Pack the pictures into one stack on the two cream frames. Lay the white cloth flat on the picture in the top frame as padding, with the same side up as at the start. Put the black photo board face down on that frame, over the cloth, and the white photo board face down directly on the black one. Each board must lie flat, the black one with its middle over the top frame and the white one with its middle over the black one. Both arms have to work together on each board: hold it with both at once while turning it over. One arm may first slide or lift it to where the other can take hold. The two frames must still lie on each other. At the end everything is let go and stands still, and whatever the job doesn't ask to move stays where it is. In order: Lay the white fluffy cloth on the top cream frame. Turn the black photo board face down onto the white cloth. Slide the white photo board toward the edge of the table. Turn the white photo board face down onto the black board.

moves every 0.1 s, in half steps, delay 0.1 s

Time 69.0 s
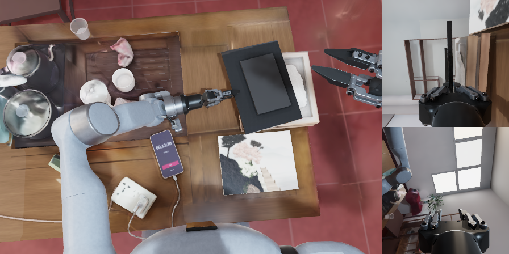C578 R548610301405502532503401513044e649668214 L543760336598502520498600501012e439680288

L498508504
L498508504
L500512500
L500512500
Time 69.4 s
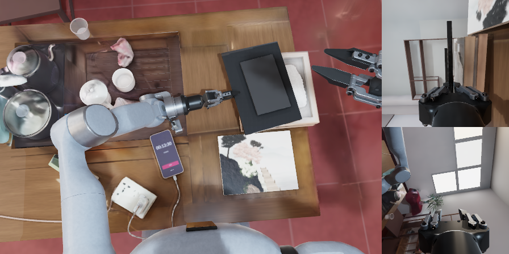C578 R548610301405502532503401513044e649668214 L543762336598501521498600501012e438682287

L501508498
L501506498
L503508499
L503512499e496518494
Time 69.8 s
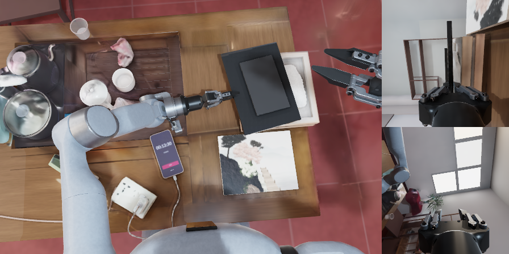C578 R548610301405502532503401513044e649668214 L543763336598501521498600501012e438684287

L501512498e496520494
L497508501
L497508503
L499510502
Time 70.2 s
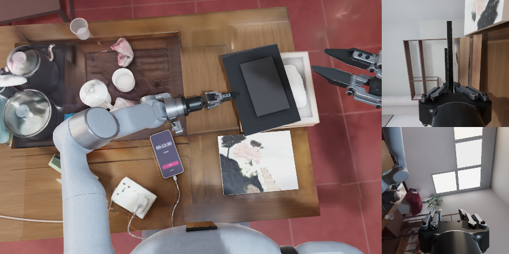C578 R548610301405502532503401513044e649668214 L543765336598501521498600501012e438686286

L500512500
L503510499
L503506499
L501506498
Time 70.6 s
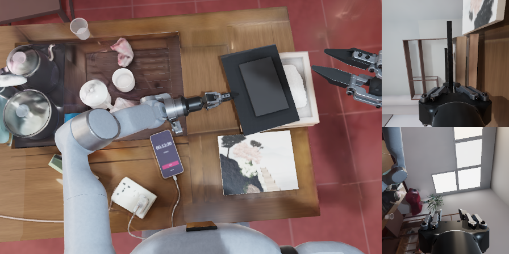C578 R548610301405502532503401513044e649668214 L543766336598502521498600501012e439688286

L501508498
L502508496
L501508498
L501512498
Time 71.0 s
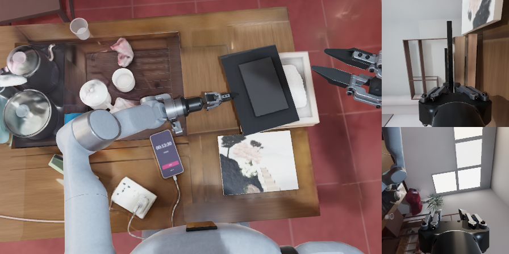C578 R548610301405502532503401513044e649668214 L543767337598501521499600501012e439689286

L501512498
L501512498
L502516496
L502514496
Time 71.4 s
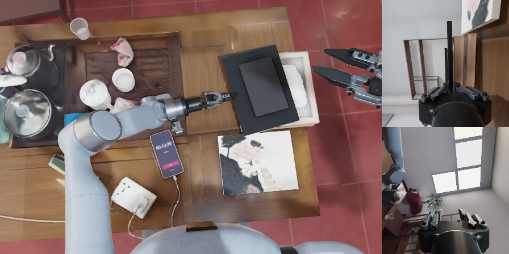C578 R548610301405502532503401513044e649668214 L543768337598500521500600501012e440690285

L500516496
L500520496
L500520496
L498518495
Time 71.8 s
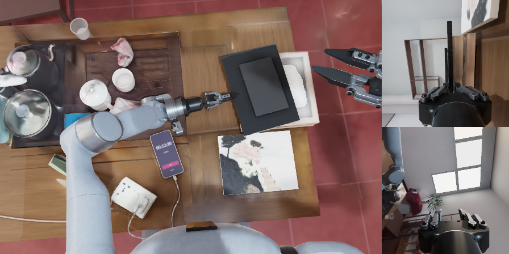C578 R548610301405502532503401513044e649668214 L543768337598499521500600501012e440691285

L498516495
L498516495
L498516495
L498518495
L498516495
L500500500500500500490
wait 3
L500500496499500502516
L497496492497502503516
L496496494497502501514
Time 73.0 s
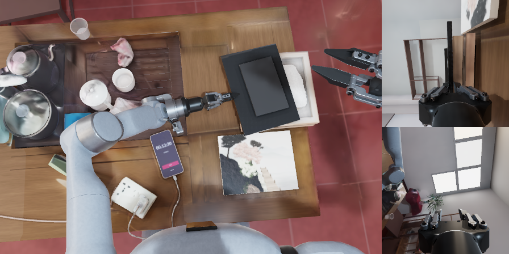C578 R548610301405502532503401513044e649668214 L544768336598501521499600500023e440690285

L496498500
L486500496
L500500500
L500500500
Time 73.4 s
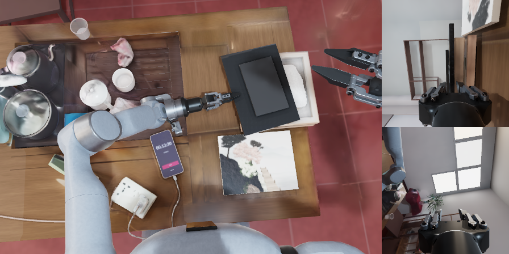C578 R548610301405502532503401513044e649668214 L542768336598501521499600500027e439689285

L503498499
hold
hold
hold
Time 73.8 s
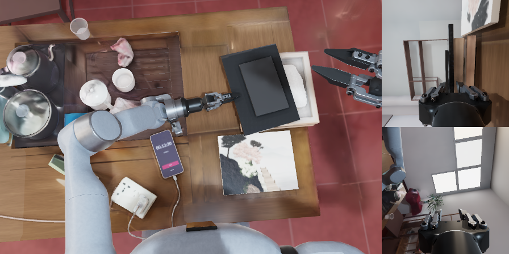C578 R548610301405502532503401513044e649668214 L543768336598501520499600500027e439689285

L487498501
L475498498
L469500495
L470500493
L482500496
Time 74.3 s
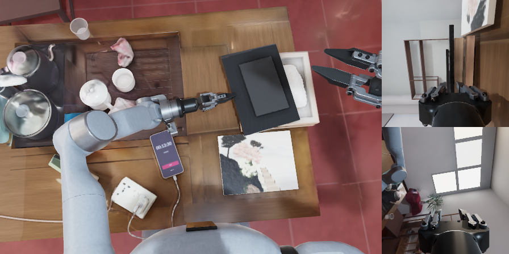C578 R548610301405502532503401513044e649668214 L538767335598500521500600500027e436688285

L482500496500500504500
L477500492499500508500
L470500493497500512500
L477502492498500510500
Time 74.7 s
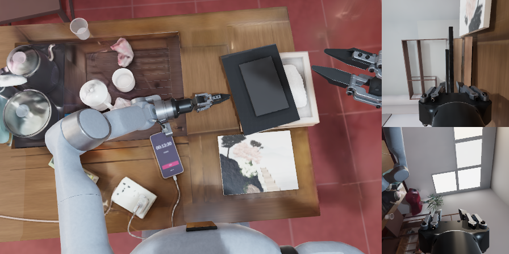C578 R548610301405502532503401513044e649668214 L533768334598506521494600499027e433683286

L485498494496500520500
L490500493493500532500
L494488499492500534473
L500490496491502531473
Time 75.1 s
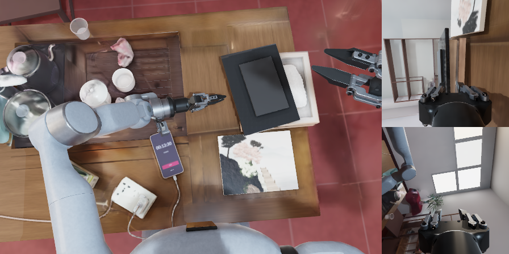C578 R548610301405502532503401513044e649668214 L530768334594525521475597495017e430670287

L502494495492502527483
L504496495494502524500e495450498
L514498497496502514500e491482496
L526492505
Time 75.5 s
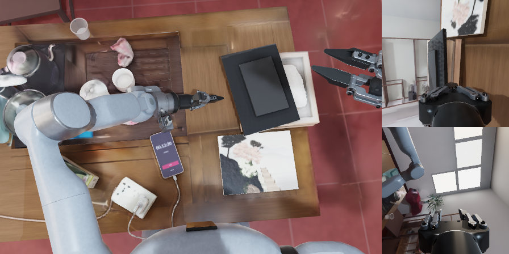C578 R548610301405502532503401513044e649668214 L530768334589542519459591491000e430660288

L533496506
L529500504
L529500504e498518499
L530500507e496522498
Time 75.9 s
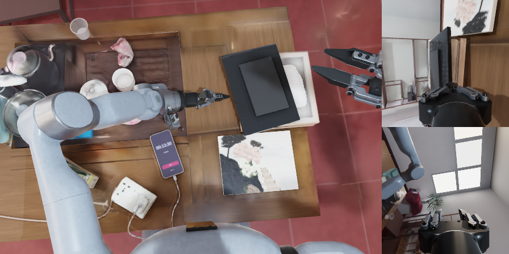C578 R548610301405502532503401513044e649668214 L536768335589542518459591491000e431660288

L531496509
L527496508
L531496505
L533498506
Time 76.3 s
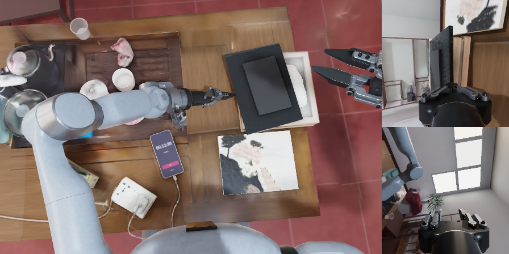C578 R548610301405502532503401513044e649668214 L541767336589542519459591491000e432663288

L534500506e504522500
L531500505e498524499
L528498506
L525496507
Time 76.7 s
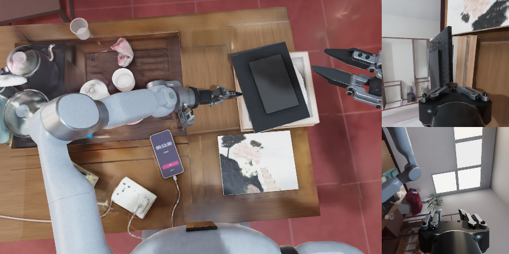C578 R548610301405502532503401513044e649668214 L546767338589542519459591491000e434666289

L529496504
L527498503
L523498503e503518499
L500470500e476490494
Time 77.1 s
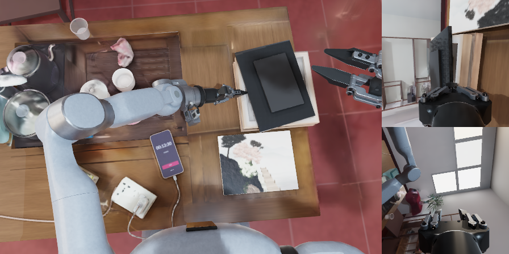C578 R548610301405502532503401513044e649668214 L551767338589542519459591491000e434666289

L478438495
L481450498
L497480497
L505500493
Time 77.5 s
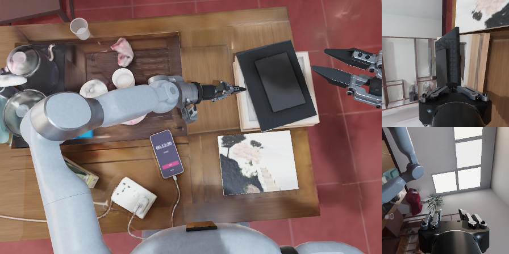C578 R548610301405502532503401513044e649668214 L548759338589541519460591491000e430662288

hold
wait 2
L486488492487492494540
L470476485474484491540
L460472482469482491536
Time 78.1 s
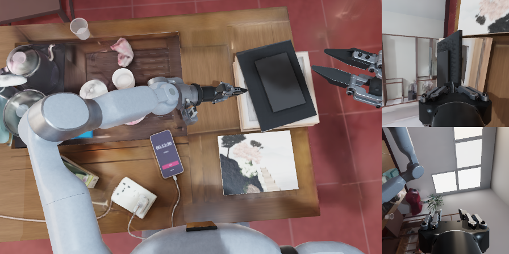C578 R548610301405502532503401513044e649668214 L545758336589540520463591480027e427661286

L465468480469484491516
L466466478468484488505
L465466480468482488500
L463468479467482490500
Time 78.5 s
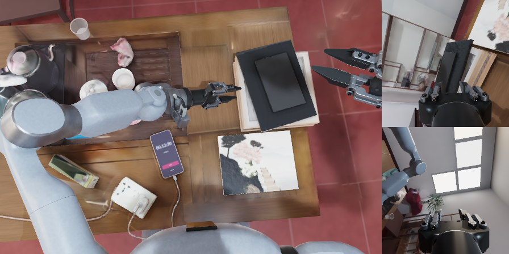C578 R548610301405502532503401513044e649668214 L538752332589539522474585454043e416658282

L465468480469482491500
L464466482470482489500
L463468479468484488500
L463468479467484490500
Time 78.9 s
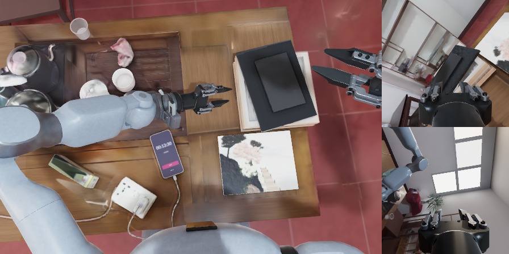C578 R548610301405502532503401513044e649668214 L531745328589538525488573433043e407655276

L464468482469482491500
L465468480470482489500
L463470479470482489500
L463470479469482491500
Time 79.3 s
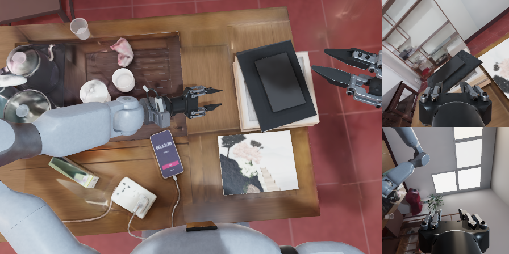C578 R548610301405502532503401513044e649668214 L524739324589537528503556417043e399651268

L463470479469482491500
L463470479469484491500
L462472481467484490500
L463472484466482492500
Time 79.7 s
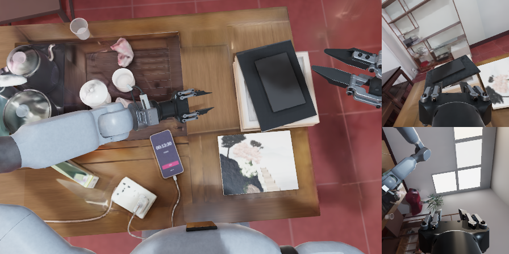C578 R548610301405502532503401513044e649668214 L517732320588537530517533407043e391648259

L464472482468482493500
L467470481468484493500
L464472482466484492500
L466472483468484493500
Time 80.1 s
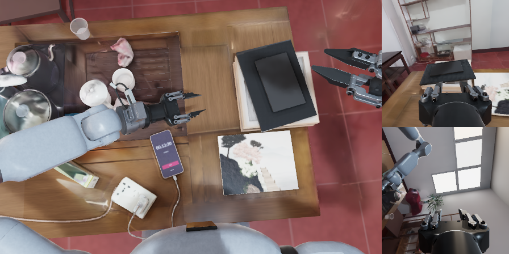C578 R548610301405502532503401513044e649668214 L510727317586540531530508405043e384646250

L466472483468484493500
L466472483469484491500
L463472484469484491500
L464474482466484492500
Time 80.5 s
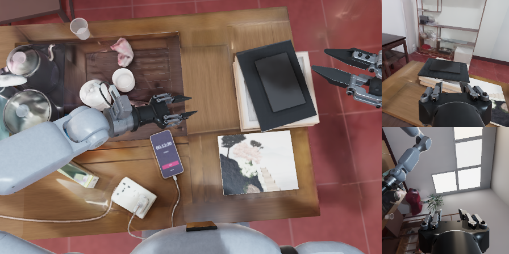C578 R548610301405502532503401513044e649668214 L503721313585543531541483410043e379645240

L465470485466484492500
L465470485467488490500
L467472486469490486500
L464474488470492483500
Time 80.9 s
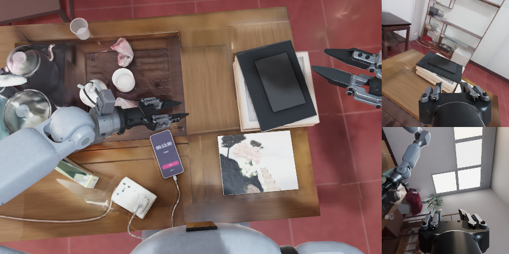C578 R548610301405502532503401513044e649668214 L497715310586543527546459421043e376645231

L464476487469496482500
L463476490469496480500
L462474492469496480500
L461478489468496479500
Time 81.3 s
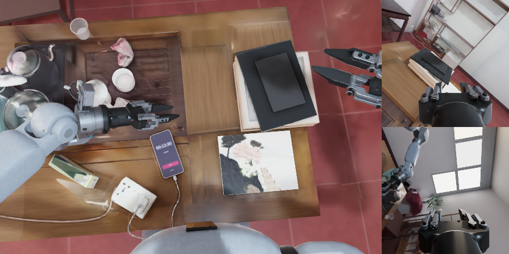C578 R548610301405502532503401513044e649668214 L491709306591535519539435434043e373648225

L463476490469496480500
L461478489469496480500
L462478488469496480500
L463478490467496481500e500490491
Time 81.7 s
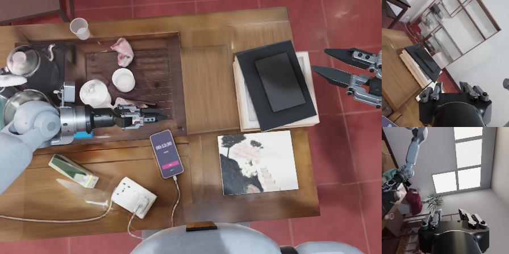C578 R548610301405502532503401513044e649668214 L484703303596525514528417452043e372649221

L464478488468498479500e502486496
L464480488469498482500
L462482488467496481500
L464476487468496479500
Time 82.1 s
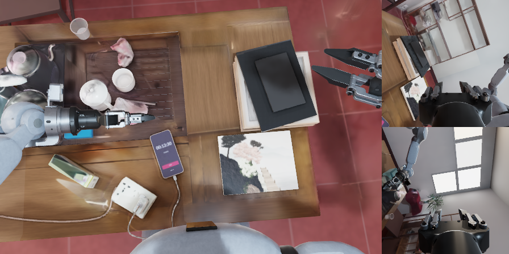C578 R548610301405502532503401513044e649668214 L477698301599512510515405474043e373645221

L464480487469498482500
L463484486468498484500
L461486485466498483500
L476498490480498491500e531446540
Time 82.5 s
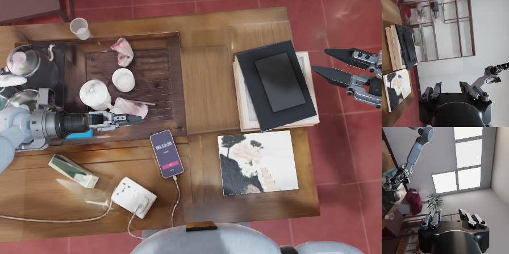C578 R548610301405502532503401513044e649668214 L470692298599498510499400497043e377634226

L490508498494498499500
L498504499
L498502499
hold
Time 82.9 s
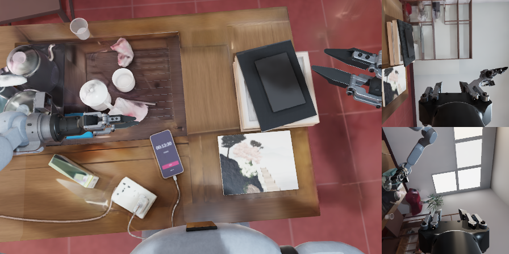C578 R548610301405502532503401513044e649668214 L469693298599498511498400499043e380629229

hold
R502506505498502499500e500502500
R506520516496506498500e500504496
R512544532495510496500e499510487
R521568546492514494500e498516479
R530592557488518493500e498522475
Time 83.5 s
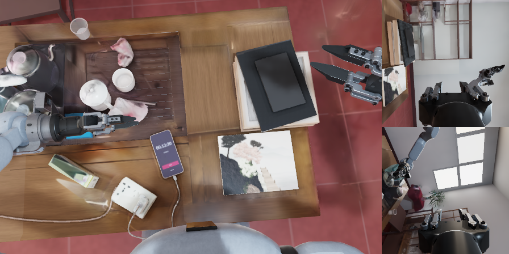C578 R550618307408506538500401516044e648670211 L469693297599498511498400499043e380629229

R536612562486522492500e497528468
R540632563484524491500e495532463
R542650558483526488500e492534459
R544666550482526486500e490536454
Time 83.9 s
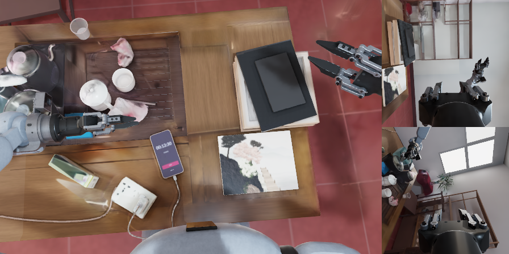C578 R559644320417517553496403526044e647675205 L469693297599498511498400499043e380629229

R542676538480526485500e487536451
R542686525480524485500e485538450
R535690509483522484500e480540445
R528688495483520484500e477538444
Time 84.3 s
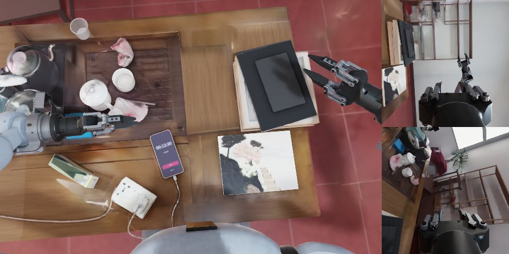C578 R569681327432534565490408538044e644683195 L469693297599498511498400499043e380629229

R516682479485516485500e475536443
R506672466487512485500e471536441
R492662453487510485500e468534442
R480644445490508487500e466532444
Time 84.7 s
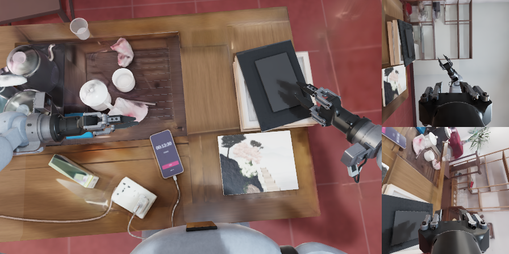C578 R572716322444548568483413547044e639690183 L469693297599498511498400499043e380629229

R467626440494504489500e462530442
R459610438496504489500e461528444
R450590439499502493500e460526447
R441568439500500496500e459522449
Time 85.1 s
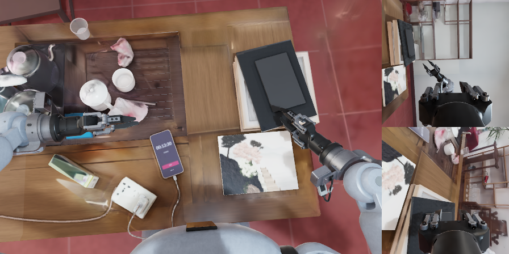C578 R566739310451554569477416549044e631695173 L469693297599498511498400499043e380629229

R441552446502500496500e459520454
R438534453505498498500e461518459
R440522458505498498500e462514462
R444512462506498501500e465512465
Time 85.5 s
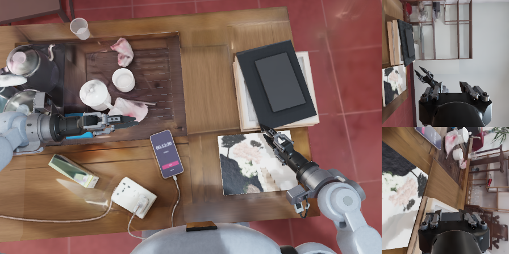C578 R555747301453553570473416546044e624699164 L469693297599498511498400499043e380629229

R448502469508498501500e468508468
R457500474e472508475
R462494481504500502500e478508481
R474492489e484504486
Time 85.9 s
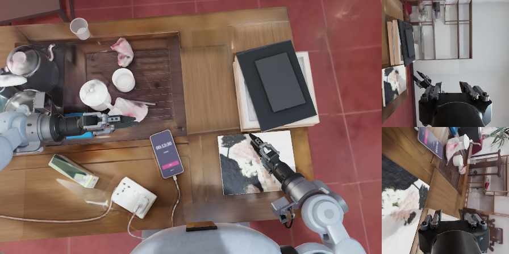C578 R547747296453550572472413542044e618701159 L469693297599498511498400499043e380629229

R484496493504500502500e491502492
R493498497e493500495
hold
hold
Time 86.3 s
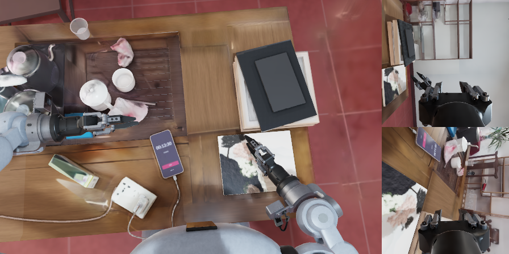C578 R545746295452549573472413540044e617701158 L469693297599498511498400499043e380629229

hold
hold
R500512504496500498460
R498522510493500497460
R495526515492500494467
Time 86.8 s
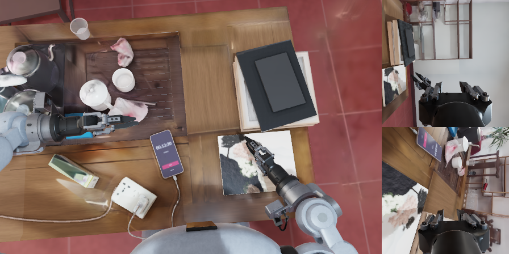C578 R544749296453551572472414543013e617703160 L469693297599498511498400499043e380629229

R495528515492500494487
R495526515492500494500
R497528516492500494500
R495526515493500495500
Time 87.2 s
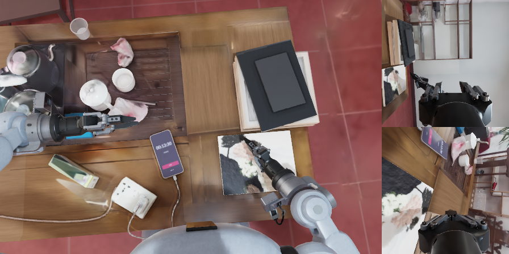C578 R544754299456557569468418548000e619709167 L469693297599498511498400499043e380629229

R498520510495500498500
R498520510495498498500
R498524514492500494500
R499528517492500494500
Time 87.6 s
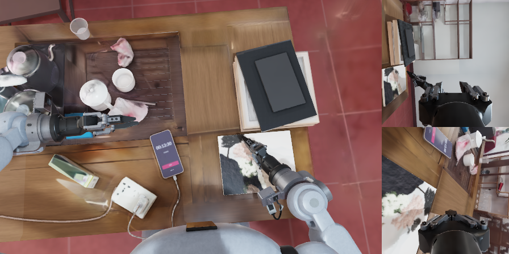C578 R543759301457562566466422552000e620713173 L469693297599498511498400499043e380629229

R496524518493498495500
R498530514492500494500
R497528516492500494500
R497528516492500494500
